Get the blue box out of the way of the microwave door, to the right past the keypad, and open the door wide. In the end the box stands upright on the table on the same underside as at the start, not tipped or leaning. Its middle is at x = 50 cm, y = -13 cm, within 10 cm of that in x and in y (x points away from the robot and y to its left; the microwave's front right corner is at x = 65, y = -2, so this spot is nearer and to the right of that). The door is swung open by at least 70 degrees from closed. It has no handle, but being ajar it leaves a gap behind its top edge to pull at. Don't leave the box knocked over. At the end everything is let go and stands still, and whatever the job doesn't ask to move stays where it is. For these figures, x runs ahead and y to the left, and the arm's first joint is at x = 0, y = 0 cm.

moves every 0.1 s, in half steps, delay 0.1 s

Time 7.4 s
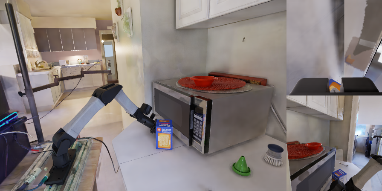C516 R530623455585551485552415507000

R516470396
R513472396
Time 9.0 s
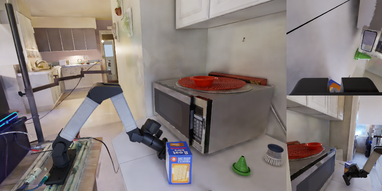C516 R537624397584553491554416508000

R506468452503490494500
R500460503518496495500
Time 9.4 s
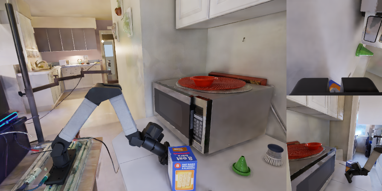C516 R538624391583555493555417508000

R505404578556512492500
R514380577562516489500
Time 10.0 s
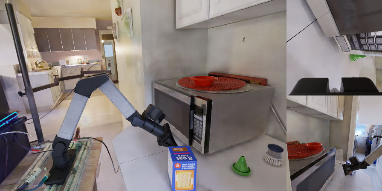C516 R537609405581558502557422474000

R503372559568518491500
R501366555568518491500
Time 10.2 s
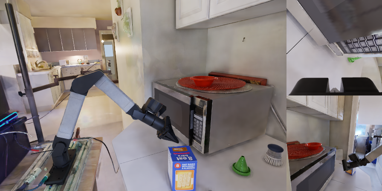C516 R537603409581558506555426461000

R503360554569518490500
R500356554569518490500
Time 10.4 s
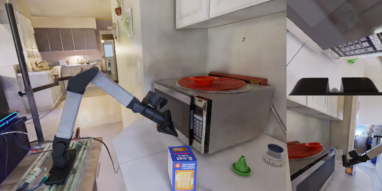C516 R537596412581557509553433449000

R498358555569516490500
R496358555569516490500
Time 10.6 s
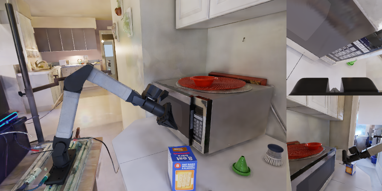C516 R537588415582555512549440437000

R493360556568514491500
R494360551566514493500
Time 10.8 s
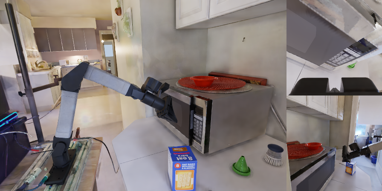C516 R537581419583553515546449427000

R499358548568514491500
R508356542569516492500
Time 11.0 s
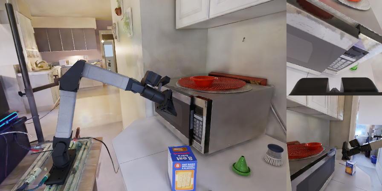C516 R537574422584551518542460419000

R512356538568516494500
R516364530563514493500
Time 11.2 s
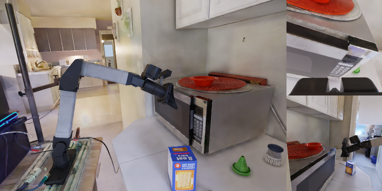C516 R538565425585548521538471412000

R520384523558512496500
R513426515545508501500
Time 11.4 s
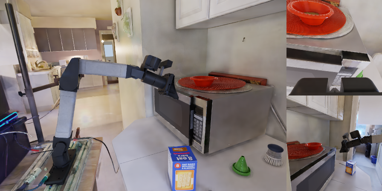C516 R540554428588542524534483407000

R513456509536506503500
R507484501524504506500
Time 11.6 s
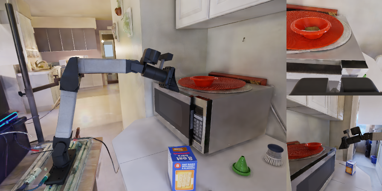C516 R541547429589538526532492406000

R506494500517502505500
R503494497513500501500
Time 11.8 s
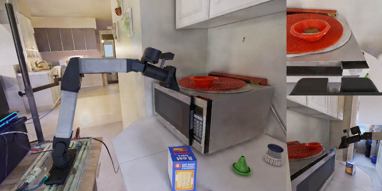C516 R542547430588539527531496405000

R504490496510500498500
R503488494508500500500
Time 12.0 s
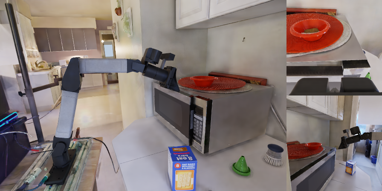C516 R542548430588539527530497405000

R503488494508500500500
R503488494507500498500
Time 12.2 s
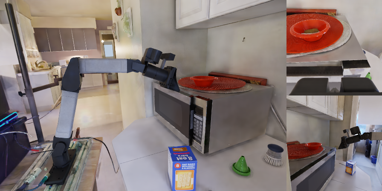C516 R542547430588539527530499405000

R501488499
R500490500
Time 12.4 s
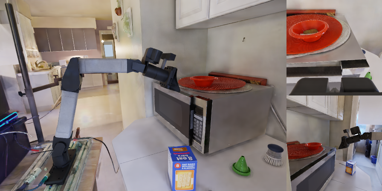C516 R542547429588539528530500405000

R499492501
R500492500
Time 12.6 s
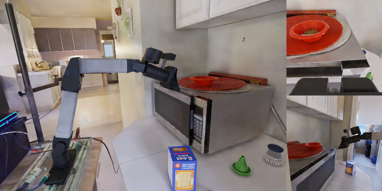C516 R542547429588538528530501405000

R499494499
R499494499
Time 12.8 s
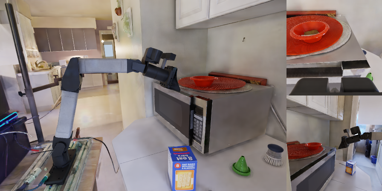C516 R542547430588538529530501405000

R499494499
R499494499
R499494499
R499494499
R499496499
R499496499
R499496499
R499496499
R499496499
R499496499
R499496499
R499496499
R526500510499500501500
R553504522
R564514528499500504500
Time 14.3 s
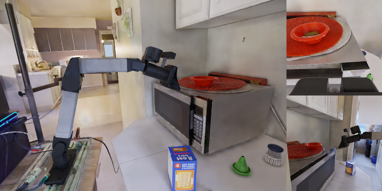C516 R544543430589536529531501405000

R571554535495498514500
R580576537494500519500
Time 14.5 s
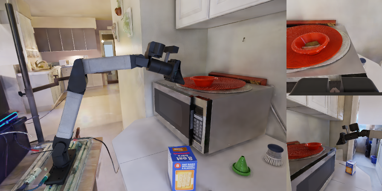C516 R549539431590533529531501405000

R575568536495500514500
R555566531496500513500
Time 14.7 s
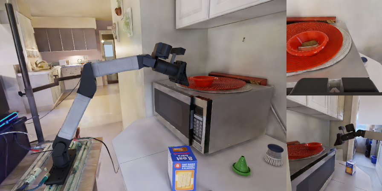C516 R555543433588537529530501405000

R540560528496500510500
R528558526498500509500
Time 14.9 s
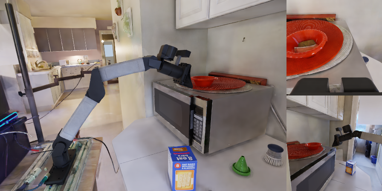C516 R560545434588538528530501405000

R521566524496500510500
R514574521495500514500
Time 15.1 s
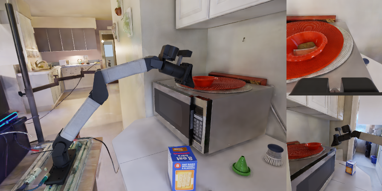C516 R561545435588537529530501405000

R511576518495500514500
R508574518495500514500
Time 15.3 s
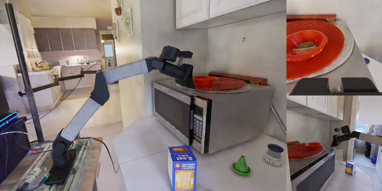C516 R562546435588538529531501405000

R506574517494500516500
R506578517494500516500
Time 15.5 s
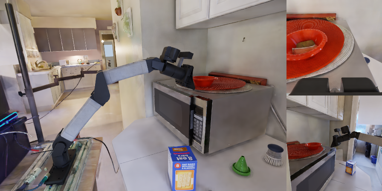C516 R562547436588539528531501405000

R506580517494500516500
R501576514495500517500
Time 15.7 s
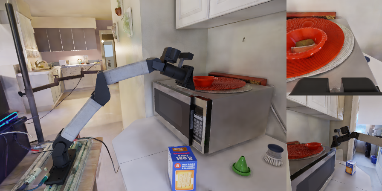C516 R562548436587540528530501405000

R496576513494500519500
R485574508493500523500
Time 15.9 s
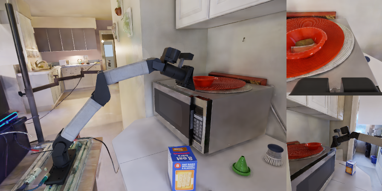C516 R562548436587540528530501405000

R473572503491500524500
R456562498490498529500
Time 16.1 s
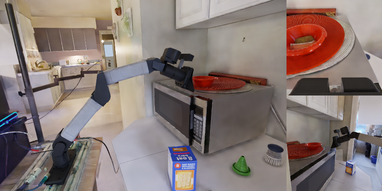C516 R561550435586543528530501405000

R437552492489500530500
R419528488490500529500
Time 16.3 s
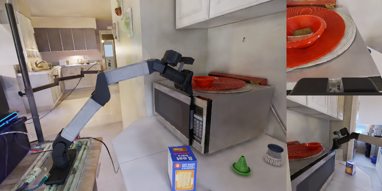C516 R558554434583549527530501405000

R409530487489498530500
R425528494490498526500
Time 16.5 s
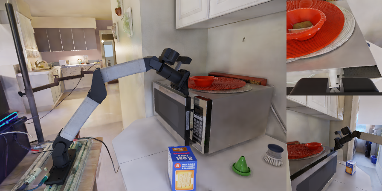C516 R552554432580555525530501404000

R423528498491498524500
R416528500491498524500
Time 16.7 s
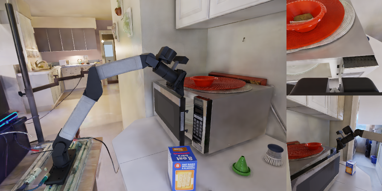C516 R546554431576560524529501404000

R408528497490498526500
R404528502490498526500
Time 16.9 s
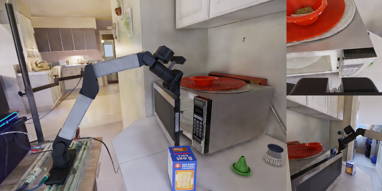C516 R540554430573564523530501404000

R404526505490498526500
R402524503490498526500
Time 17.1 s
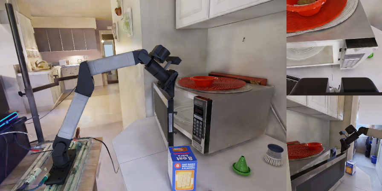C516 R533555429569569523530501405000

R400524506491500524500
R401526508491500524500
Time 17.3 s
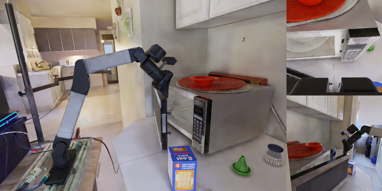C516 R525555429565573522531501405000

R400524509490502523500
R403524512492502517500
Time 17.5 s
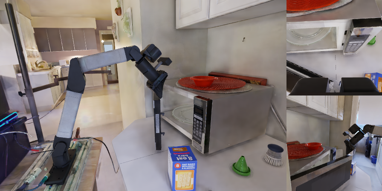C516 R518555430561577521531501405000

R403524515495502512500
R403524515495502509500
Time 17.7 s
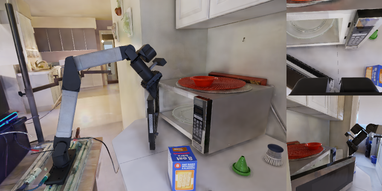C516 R510555431558579520532501405000

R405524519496504507500
R408526521496504504500
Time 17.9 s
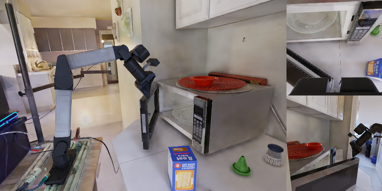C516 R502555432558579520532501405000

R410526521496504504500
R412526523495504506500
